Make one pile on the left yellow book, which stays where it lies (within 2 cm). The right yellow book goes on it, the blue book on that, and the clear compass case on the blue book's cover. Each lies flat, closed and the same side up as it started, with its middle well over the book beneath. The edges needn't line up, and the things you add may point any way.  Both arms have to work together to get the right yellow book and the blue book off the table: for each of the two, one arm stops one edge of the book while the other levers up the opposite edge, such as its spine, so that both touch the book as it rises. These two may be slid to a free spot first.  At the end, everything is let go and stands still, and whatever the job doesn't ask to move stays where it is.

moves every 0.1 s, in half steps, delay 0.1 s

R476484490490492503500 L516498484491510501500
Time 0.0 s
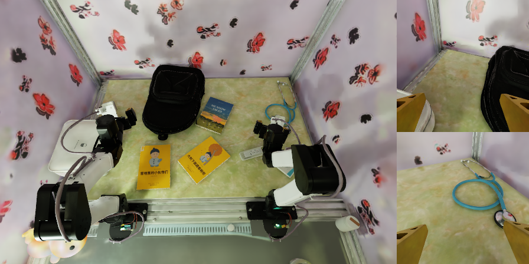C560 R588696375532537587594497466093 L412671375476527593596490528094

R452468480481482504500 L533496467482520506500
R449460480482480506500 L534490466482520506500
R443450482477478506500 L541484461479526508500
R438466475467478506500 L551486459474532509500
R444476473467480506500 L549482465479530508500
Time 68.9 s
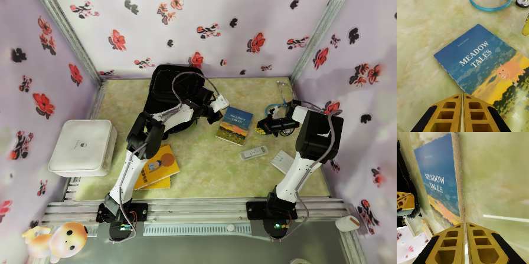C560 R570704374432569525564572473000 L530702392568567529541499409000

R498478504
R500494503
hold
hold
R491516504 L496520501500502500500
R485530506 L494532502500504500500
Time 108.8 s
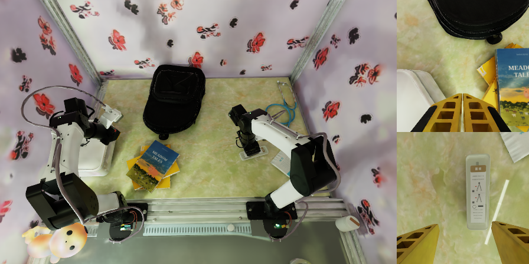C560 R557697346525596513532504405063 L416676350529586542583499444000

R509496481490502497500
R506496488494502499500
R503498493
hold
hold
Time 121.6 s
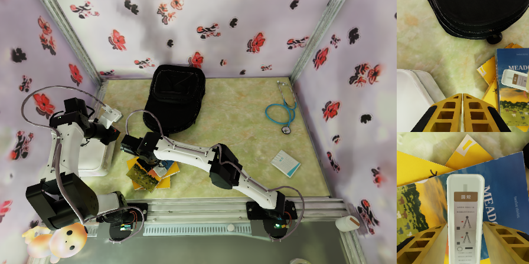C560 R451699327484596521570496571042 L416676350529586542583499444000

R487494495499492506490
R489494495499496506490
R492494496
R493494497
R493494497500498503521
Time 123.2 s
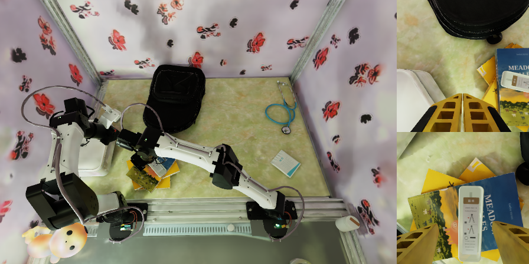C560 R447689327475595521567501574066 L416676350529586542583499444000

R555436481496500488500
R557412479498500494500
R546426482
R537440486
R526452491
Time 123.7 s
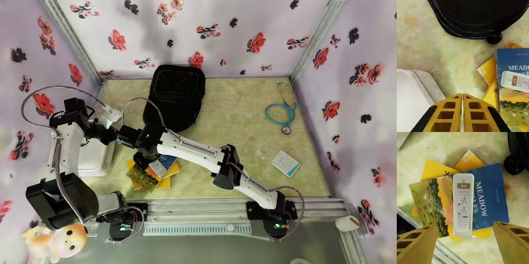C560 R453682325480596519567499574067 L416676350529586542583499444000

R518458494
R515460494
R515460494
R512462496
R508472497
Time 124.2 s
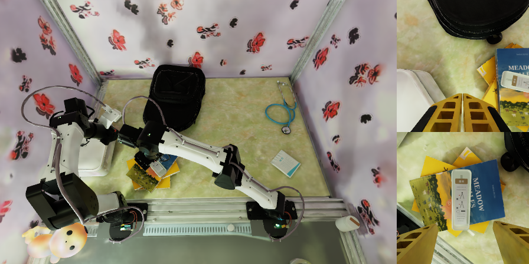C560 R455679324481596519567499574067 L416676350529586542583499444000

R502488499
hold
R498510501
R498510501
R498510501
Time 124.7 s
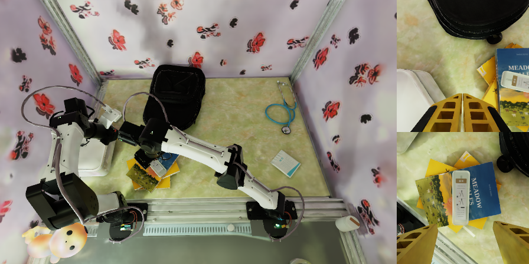C560 R456675324479596520567500574067 L416676350529586542583499444000

R498510501
R498510501
R498510501
R500510500
R500510500
R500510500
R500510500
R500510500
R500510500
R498508501
R500508500
R500508500
R498506501
R498504501
R500504500
hold
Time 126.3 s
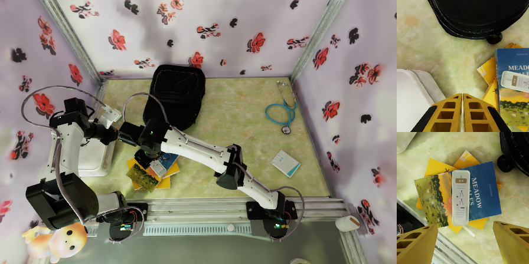C560 R456676324480596519567499574067 L416676350529586542583499444000

hold
R500496500
hold
hold
hold
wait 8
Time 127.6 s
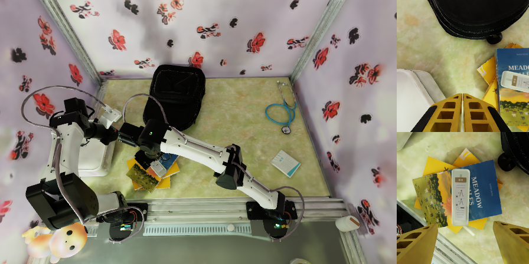C560 R456677324480596519567499574067 L416676350529586542583499444000

done
